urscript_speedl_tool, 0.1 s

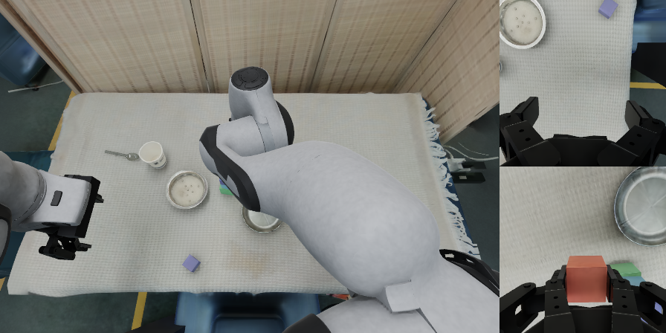R 2 711 350, 1 100 1, -27 1 -96, 33. L -322 540 115, 1 100 2, -5 2 -100, 85. Camera 858, 0 91 40, 100 0 0

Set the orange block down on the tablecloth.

speedl(in_tool([0.025, -0.035, 0.133, -0.03, 0.00, 0.01]), a=5) # right
rq_move(255) # right
speedl(in_tool([0.000, 0.000, 0.000, 0.00, 0.00, 0.00]), a=5) # left
rq_move(0) # left
